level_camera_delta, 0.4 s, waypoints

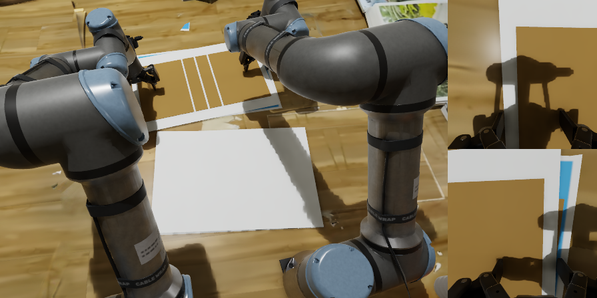R 126 841 763, -12 99 -3, 96 12 25, 80. L -271 844 657, 13 99 3, 96 -13 26, 80. Camera 852, 1 89 46, 100 -1 0

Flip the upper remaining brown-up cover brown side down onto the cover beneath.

R495499498500500500499 L505498501500500499501
